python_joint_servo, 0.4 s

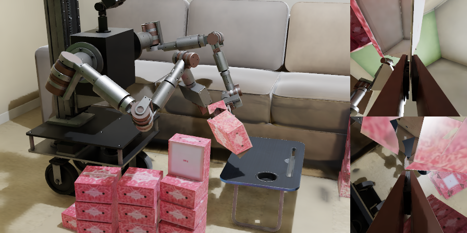R joints -30 72 54 -99 55 103 11, 476 -90 546, 26 40 -88, 81 -59 -2, 0. L joints -12 76 84 -78 77 81 3, 549 69 501, 27 -96 5, 87 27 41, 3. Camera 944 -1739 1142, -32 88 -34, 94 34 0
right.servo_j([-0.527, 1.254, 0.950, -1.729, 0.961, 1.795, 0.188])
right.gripper.move(0.000)
left.servo_j([-0.202, 1.322, 1.468, -1.356, 1.352, 1.410, 0.053])
left.gripper.move(0.003)

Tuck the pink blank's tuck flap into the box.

right.servo_j([-0.561, 1.268, 0.919, -1.758, 0.931, 1.757, 0.185])
left.gripper.move(0.000)
